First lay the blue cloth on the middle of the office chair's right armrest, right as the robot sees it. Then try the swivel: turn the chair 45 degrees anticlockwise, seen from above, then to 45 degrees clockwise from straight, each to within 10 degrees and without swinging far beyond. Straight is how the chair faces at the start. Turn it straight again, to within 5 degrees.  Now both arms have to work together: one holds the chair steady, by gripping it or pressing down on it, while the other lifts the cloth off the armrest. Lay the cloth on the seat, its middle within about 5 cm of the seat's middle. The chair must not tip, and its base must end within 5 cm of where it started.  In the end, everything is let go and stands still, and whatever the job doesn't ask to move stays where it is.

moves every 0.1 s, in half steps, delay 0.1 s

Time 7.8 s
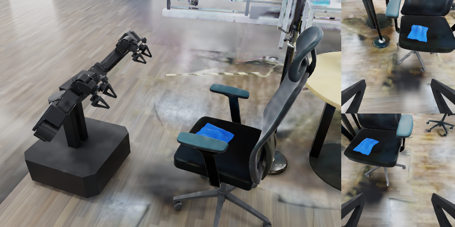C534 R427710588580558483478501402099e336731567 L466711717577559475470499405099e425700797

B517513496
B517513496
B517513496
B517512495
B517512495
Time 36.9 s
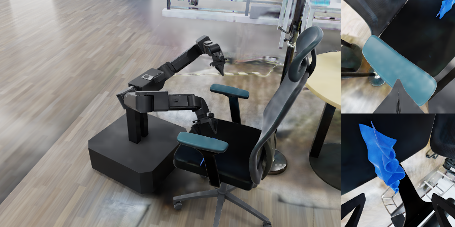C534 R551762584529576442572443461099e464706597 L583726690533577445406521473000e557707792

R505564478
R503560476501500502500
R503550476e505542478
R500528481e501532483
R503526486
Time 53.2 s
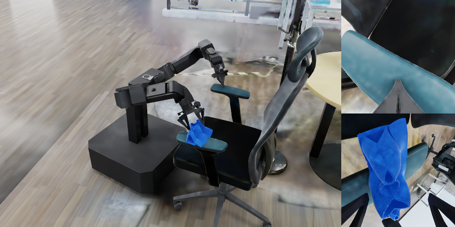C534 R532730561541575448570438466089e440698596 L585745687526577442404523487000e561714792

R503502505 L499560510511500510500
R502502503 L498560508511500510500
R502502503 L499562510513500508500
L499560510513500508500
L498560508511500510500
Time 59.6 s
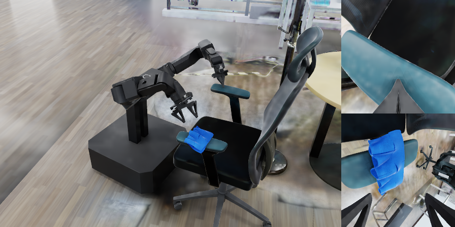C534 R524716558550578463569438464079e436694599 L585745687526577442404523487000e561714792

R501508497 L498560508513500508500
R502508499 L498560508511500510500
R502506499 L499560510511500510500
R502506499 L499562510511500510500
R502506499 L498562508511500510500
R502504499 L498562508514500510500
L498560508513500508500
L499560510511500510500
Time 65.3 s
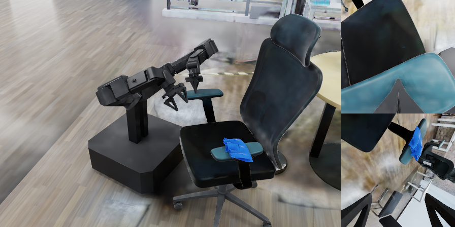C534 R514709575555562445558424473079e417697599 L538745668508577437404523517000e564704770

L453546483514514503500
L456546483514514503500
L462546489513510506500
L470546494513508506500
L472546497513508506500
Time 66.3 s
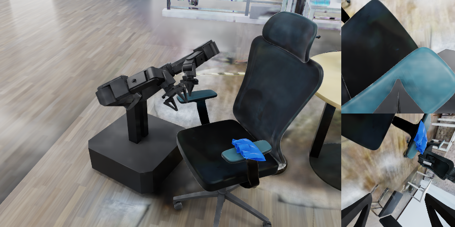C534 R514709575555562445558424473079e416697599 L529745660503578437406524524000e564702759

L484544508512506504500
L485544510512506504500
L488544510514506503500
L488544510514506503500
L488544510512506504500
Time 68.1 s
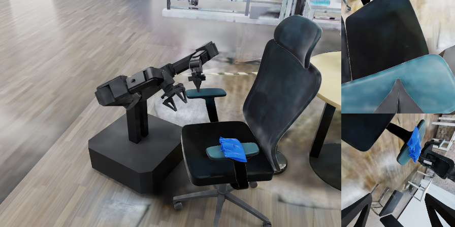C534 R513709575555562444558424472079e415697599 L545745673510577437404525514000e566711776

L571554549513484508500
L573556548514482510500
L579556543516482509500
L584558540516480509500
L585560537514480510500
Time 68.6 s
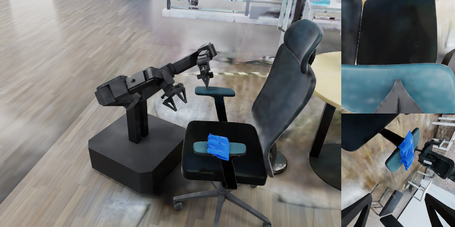C534 R513709575555562444558424472079e415697599 L560745680517577438403525505000e565717787

L587562533512480511500e508538519
L592562530513478513500
L593564527513478513500
L592566523513480513500
L594568519513480513500
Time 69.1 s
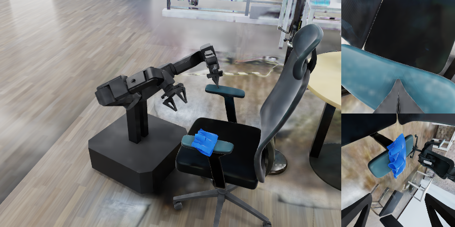C534 R513709575555562444558424472079e416697599 L578745684523577440403525494000e565720790

L593570518513478513500
L596572511513478513500
L595574506515480512500
L595574506515478512500
L592576501513478513500
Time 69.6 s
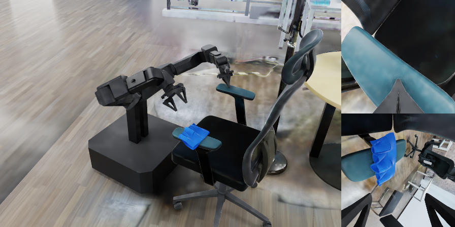C534 R513709575555562444558424472079e416697599 L596745684529577443404523483000e567721788

L592578497512480511500
L589580494514480510500
L589582489515480512500
L587584486515482512500e531526439
L585586484515482512500e530530437
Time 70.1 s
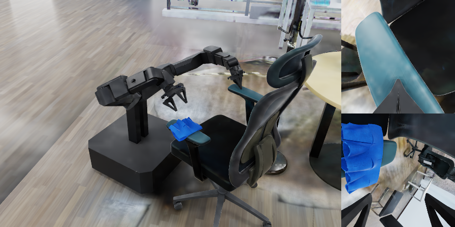C534 R513709575555562444558424472079e416697599 L614745680535576446407522471000e570720779

L582590479513480513500
L580592476515480512500
L577594475515482512500
L554594491515488512500
L547596495515488509500
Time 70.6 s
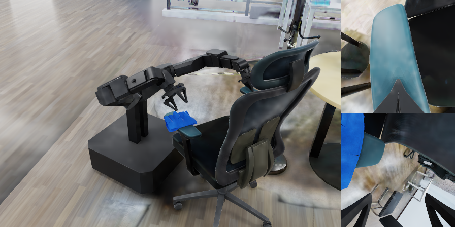C534 R514709575555562445558424473079e416697599 L631745671541576450411520459000e574720764

L543598493517488511500
L546600489517488511500
L543600493517488511500
L534602501517490511500
L529602505517492511500e515542469
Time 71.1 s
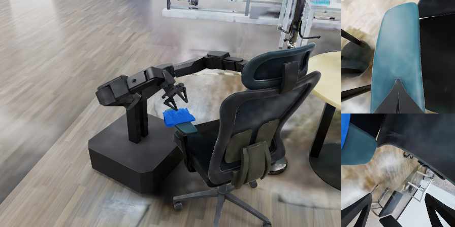C534 R514709575555562445558424473079e416697599 L637745667543576451413520455000e574720756

L526602507517492511500e516544473
L526602507515492512500
L524604508515492512500
L524604508515492512500
L524606508515492512500
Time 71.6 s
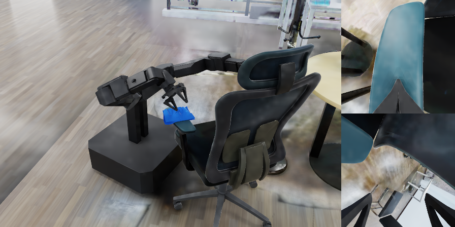C534 R514709575555562445558424473079e416697599 L640745664544576453414521453000e575721751

L519606511517494511500
L515606516517494511500
L512604518518496512500
L512606518518496512500
L512604518517496511500
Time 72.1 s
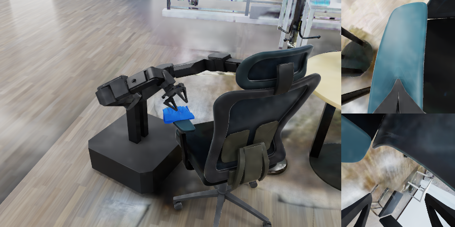C534 R514709575555562445558424473079e416697599 L641745663545576453415521452000e575721749

L512604518515496512500
L512604518515496512500
L511606517517496511500
L502604525517498511500
L495604532517500511500
L475600545517506511500
L458598556518510512500
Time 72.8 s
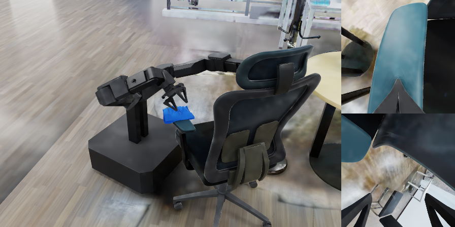C534 R514709575555562445558424472079e416697599 L641745664545575452415521452000e575721751

L443594562519514511500
L432592560519514511500
L439590553518514512500
L435588550519514511500
L433586547518514509500
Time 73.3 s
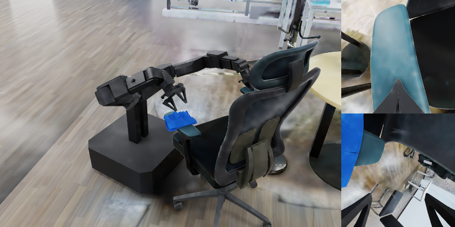C534 R513709575555562444558424472079e415697599 L629745673541575449411522460000e574723767

L423582551518516509500e498538562
L444582539518512512500e500534540
L444582532515512512500
L440580533515510512500
L421576540517516511500
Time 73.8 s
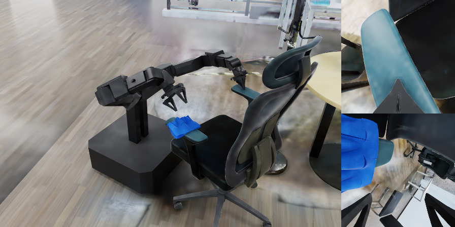C534 R513709575555562444558424472079e416697599 L616745680537576446408522468000e572725778

L438576529518514509500
L437574525517512508500
L432574524516512509500
L413570529515518509500
L431570522518516509500
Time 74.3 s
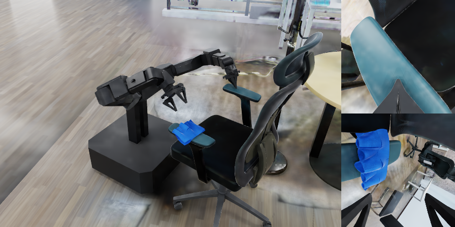C534 R513709575555562444558424472079e416697599 L603745684533576443406523476000e570726785

L439570516518512509500
L447570514516508509500
L442568514515512509500
L442568514516514509500e495500511
L450568511516512509500e496498508
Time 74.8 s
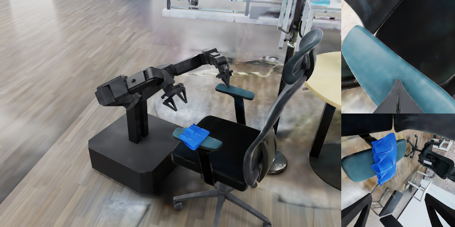C534 R513709575555562444558424472079e416697599 L592745685529576442404523482000e568726789

L460568512517508508500
L464566512518508510500
L464566512518508510500
L463566510515508509500
L463566510515508509500
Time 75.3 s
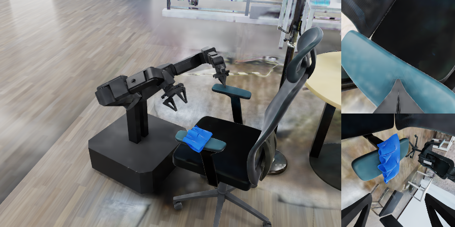C534 R513709575555562444558424472079e416697599 L587745685527576441404523485000e567725790

L463566510515508509500
L469566511515508509500
L473566510515508509500e500500500
L478566510515506509500e502500499
L481566510517506508500
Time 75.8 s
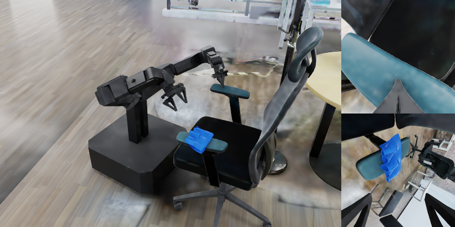C534 R513709575555562444558424472079e416697599 L585745685526576441404523487000e567724791

L481566510517506508500
L481566510517504508500
L481564510517504508500
L481566510517504508500
R506516508494502492520 L482564512517506508500
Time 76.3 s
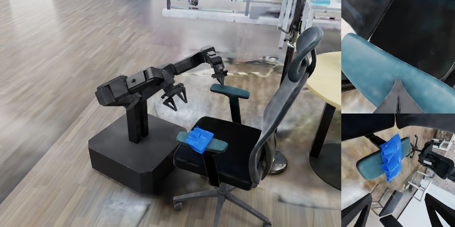C534 R513709575555562444558424472079e415699599 L585745685526576441404523487000e566723791

R510532515490502485520 L482566512517506508500
R512564528487498484512 L482566509517504508500
R517582529488500482500 L483566511515504509500
R513568530492498491500 L483564511515504509500
R518562527492496496500 L483566511517504508500
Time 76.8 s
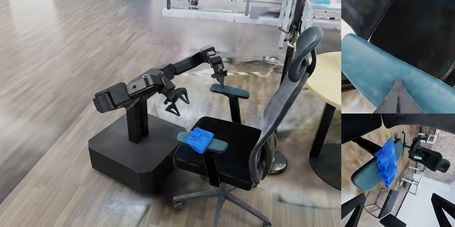C534 R517717578562547437544413477099e413705595 L584745685526576441404523487000e566723791

R523548513493500490500 L485566510517504508500
R522560512496498493500 L485566510515504509500
R512544507 L485564510515504509500
R510532501 L483566511517504508500
R513526494 L483566511517504508500
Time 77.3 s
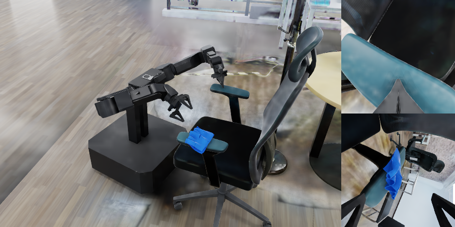C534 R522726581565540435538409482099e416709591 L584745685526576441404523487000e566723791

R514530493498502501500e517516486 L483566511515504509500
R514526496e517516489 L485566510515504509500
R514522503 L483566511517504508500
R511514502 L483566511517504508500
R514514503 L483566511515504509500
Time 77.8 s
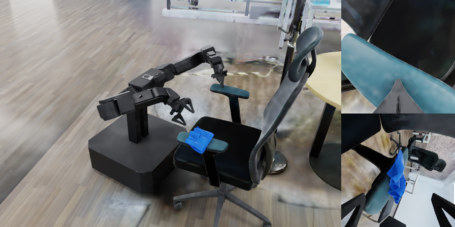C534 R525730578564540434537409481099e419711589 L584745685526576441404523487000e566723791

R515516504 L483564511515504509500
R515514504497498499500 L483566511517504508500
R509510503 L483566511517504508500
R504510507 L483566511515504509500
R504508507 L483566511515504509500
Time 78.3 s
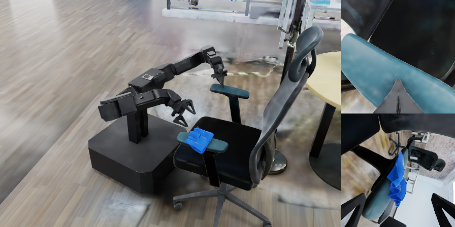C534 R526732578564538434536408481099e420712589 L584745685526576441404523487000e566723791

R503506505 L483566511517504508500
R503506505 L483566511517504508500
R503506505 L485566510515504509500
R503504505 L483564511515504509500
R502502503 L483566511517504508500
L483566511517504508500
L485566510515504509500
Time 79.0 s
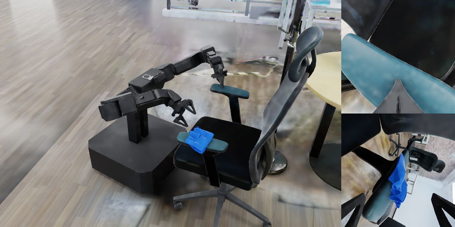C534 R527732579565539434536409482099e421711589 L584745685526576441404523487000e566723791

L483566511515504509500
R513506487499502503500 L483566511517504508500
R527512475499504503500 L483566511517504508500
R542516462499508503500 L483566511515504509500
R546520446499512503500 L485566510515504509500
R527512458501510502500 L485566510517504508500
R522510461501510502500 L483566511517504508500
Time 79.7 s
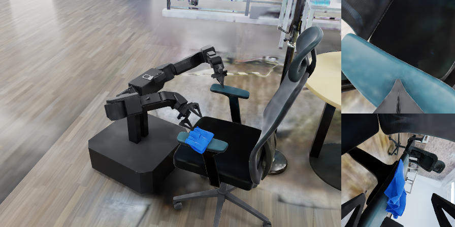C534 R535735575563538432538409484099e429710589 L584745685526576441404523487000e566723791

R524508460501510502500 L483564511515504509500
R531514460499510503500 L483564511515504509500
R517510472499508503500 L483566511515504509500
R510506472501506502500e516510495 L483566511517504508500
R510504472500506500500e516510495 L483566511517504508500
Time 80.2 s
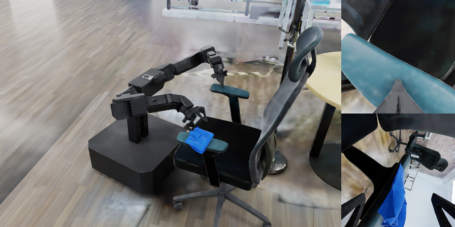C534 R540738570559539429539410483099e436709589 L584745685526576441404523487000e566723791

R514504474502508499500 L485566510515504509500
R514496481 L485564510515504509500
R513498480 L483566511517504508500
R509502477500506500500 L483566511515504509500
R509502477500506500500 L483564511515504509500
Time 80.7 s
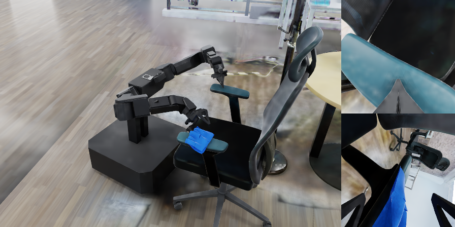C534 R543739566557540428540410482099e439710588 L584745685526576441404523487000e566723791

R510500482 L483566511517504508500
R503500483 L485566510515504509500
R497500485 L485566510515504509500
R497498488 L483566511517504508500
R497498488 L483566511517504508500
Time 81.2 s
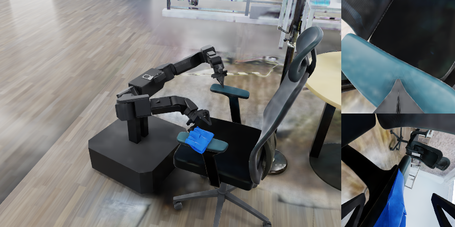C534 R545740565556540428540410482099e441710588 L584745685526576441404523487000e566723791

R497498488 L483566511515504509500
R497498488 L485564510515504509500
R498498489 L485566510515504509500
R498500494 L483566511515504509500
R499502496 L485566510517504508500
L485566510515504509500
L483566511515504509500
L483566511517504508500
L483566511517504508500
R501500502500500500460 L485566510515504509500
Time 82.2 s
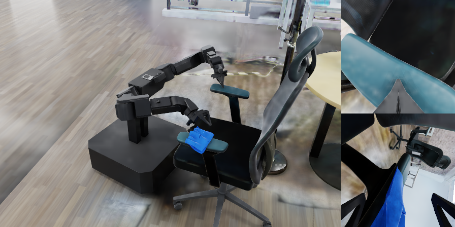C534 R545739564556540427539410481099e441710588 L584745685526576441404523487000e566723791

R501500504500500500460 L485566510515504509500
R501498504500500500460 L483564511515504509500
R502500503500500500460 L483566511515504509500
R503500505500500500460 L483566511515504509500
R502500503498500501467 L483566511517504508500
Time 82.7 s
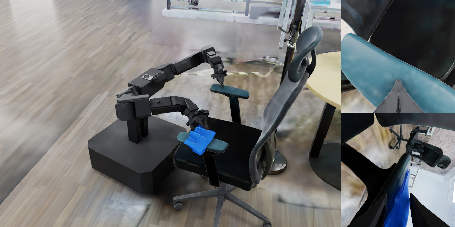C534 R545739564555539427539410481025e441710588 L584745685526576441404523487000e566723791

R503500505498500501483 L483566511517504508500
R503500505500500500485 L483566511515504509500
R502500503500498500485 L483566511515504509500
R499500503500500500486 L483566511517504508500
L483566511517504508500
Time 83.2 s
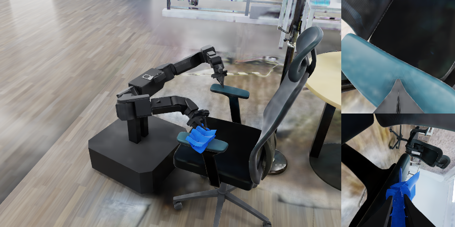C534 R545739564555539426539410481014e441710589 L584745685526576441404523487000e566723791

L485566510515504509500
L485566510515504509500
L483566511517504508500
L483564511517504508500
L482564509515504509500
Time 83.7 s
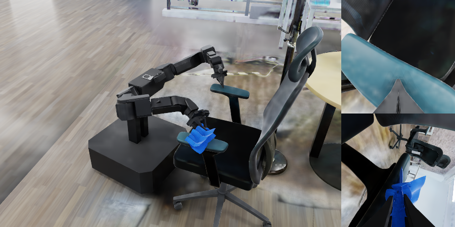C534 R545739564555539426539410481014e441710589 L584745685526576441404523487000e566723791

L485566510515504509500
L483566511517504508500
L483566511517504508500
L485566510515504509500
L485566510515504509500
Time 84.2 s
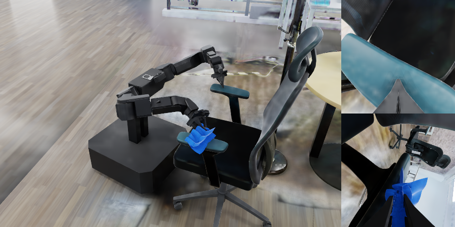C534 R545739564555539426539410481013e441710589 L584745685526576441404523487000e566723791

L483566511517504508500
L485566510517504508500
L485566510515504509500
L485566510515504509500
L483566511517504508500
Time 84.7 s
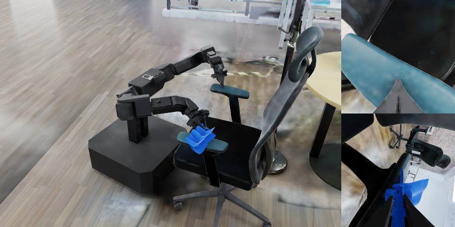C534 R545739564555539426539410481013e441710589 L584745685526576441404523487000e566723791

L483566511517504508500
L485566510515504509500
L485566510515504509500
L483566511517504508500
L483566511517504508500
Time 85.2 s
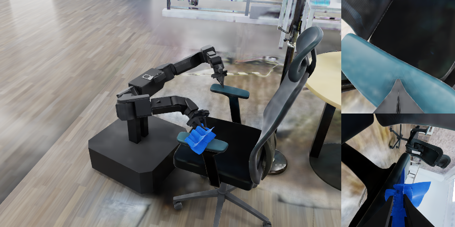C534 R545739564555539426539410481013e441710589 L584745685526576441404523487000e566723791

L485566510515504509500
L485566510515504509500
L483566511517504508500
L483566511517504508500
L484566508515504509500
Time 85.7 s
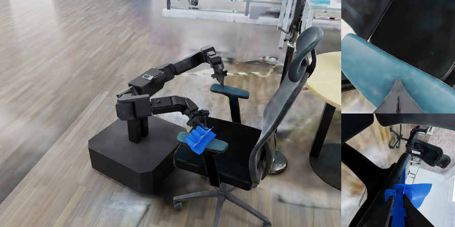C534 R545739564555539426539410481013e441710589 L584745685526576441404523487000e566723791

L485564510515504509500
L483566511517504508500
L485566510517504508500
L485566510515504509500
L485564510515504509500
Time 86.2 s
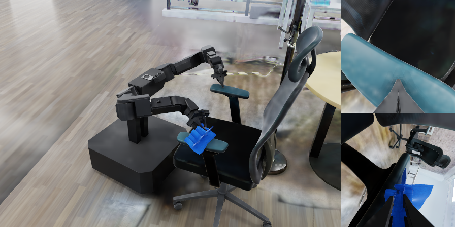C534 R545739564555539426539410481013e441710589 L584745685526576441404523487000e566723791

L483566511517504508500
L483566511517504508500
L485566510515504509500
L485566510515504509500
L483566511517504508500
R501486502 L483566511517504508500
R503472505 L485564510515504509500
R507444510 L485564510515504509500
R508424509 L485566510517504508500
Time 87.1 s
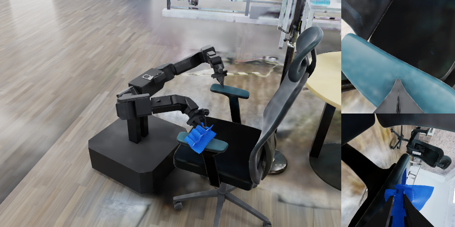C534 R545737565555541427541411480012e442709589 L584745685526576441404523487000e566723791

R509418506 L485566510515504509500
R507424503 L485566510515504509500
R502456499 L483566511517504508500
R499476496e499502498 L483566511517504508500
R498490494 L483566511515504509500
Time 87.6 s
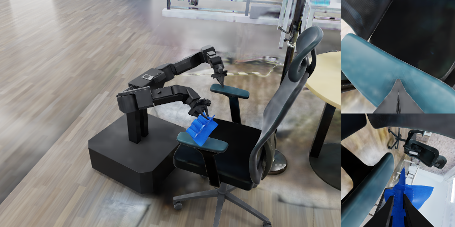C534 R546724568555540426540410481012e443703593 L584745685526576441404523487000e566723791

R500494493 L485566510515504509500
R497500488 L483566511517504508500
R496500491 L483566511517504508500
R497500492 L485564510515504509500
R498500494 L485564510515504509500
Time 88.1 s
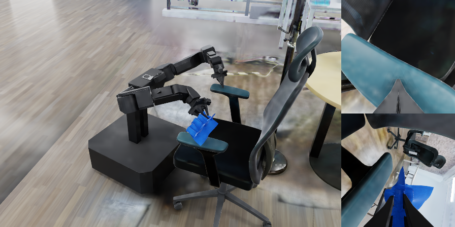C534 R547724568555539427539410481012e443703593 L584745685526576441404523487000e566723791

R498498497 L485566510515504509500
L485566510517504508500
L483566511517504508500
L485564510515504509500
L485566510515504509500
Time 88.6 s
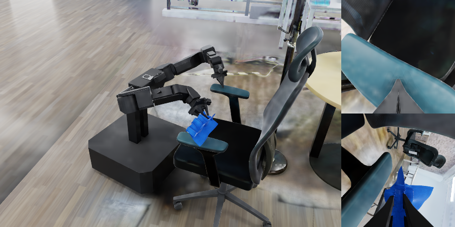C534 R547723568555539426539410481012e443704593 L584745685526576441404523487000e566723791

L485566510515504509500
L483566511517504508500
R509502521501498502490 L483566511517504508500
R519502540503496501490 L485566510515504509500
R535504568504492502490 L485566510515504509500
R546504587502490503490 L485566510517504508500
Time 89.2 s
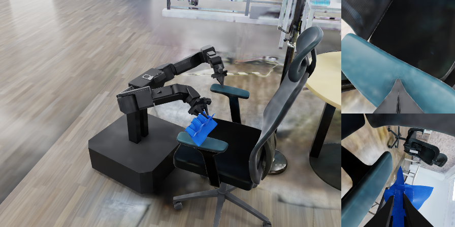C534 R547723569554540426538410479012e444703593 L584745685526576441404523487000e566723791

R550506594501488504490 L483566511517504508500
R545508590502488506490 L485564510515504509500
R542510585502490506490 L485564510515504509500
R541508583501490504490 L485566510517504508500
R542514589503488505490 L485566510517504508500
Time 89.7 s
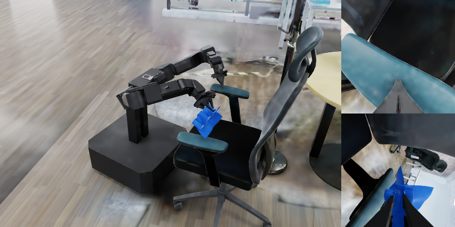C534 R555723585556543429540411478012e453700597 L584745685526576441404523487000e566723791

R541520588503490505490 L485566510515504509500
R539520584502490506490 L485566510515504509500
R539532584502488506490e548480536 L485566510515504509500
R537538581503488505490e545482535 L485566510517504508500
R531544573501488509490 L483566511517504508500
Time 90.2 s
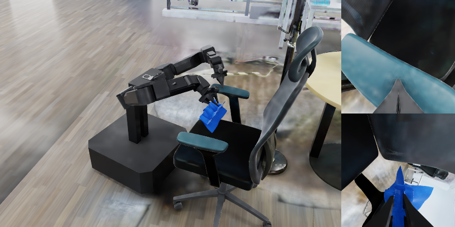C534 R564727601559547434542413476012e463698602 L584745685526576441404523487000e566723791

R529548569503488508490 L485566510515504509500
R529560565504488507490 L485566510515504509500
R529568565504488509490e545502525 L483566511517504508500
R526572562504488509490e544500526 L483566511517504508500
R522570555501488509490 L485566510515504509500
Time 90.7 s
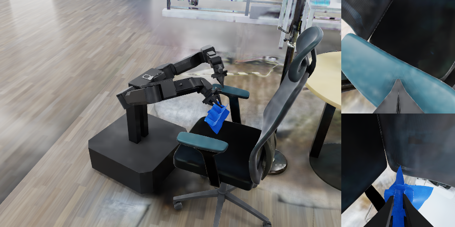C534 R571737613562551440546415474012e472699606 L584745685526576441404523487000e566723791

R518570548503488508490 L485566510515504509500
R516582542504490509490 L485566510517504508500
R518584546504488509490 L485566510517504508500
R516578547503488508490 L485566510515504509500
R514580543503488508490 L485564510515504509500
